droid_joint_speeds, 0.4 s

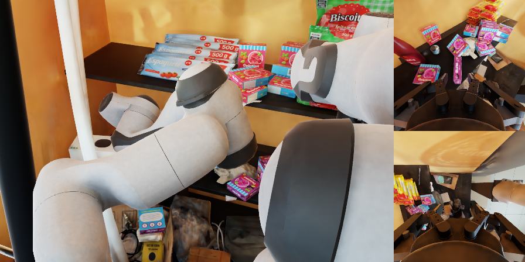R joints 0 -40 1 -153 0 113 46, 332 -215 771, 0 0 -100, -100 0 0, 85. L joints -49 68 70 -123 -117 98 80, 599 299 498, 45 -44 -78, -70 -71 0, 54. Camera -328 -134 1264, 78 29 -55, 35 -94 0

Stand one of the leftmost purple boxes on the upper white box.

[0.00, 0.00, 0.00, 0.00, 0.00, 0.00, 0.00, 0.00, 0.06, 0.15, -0.17, 0.24, -0.15, 0.10, -0.05, 0.37]
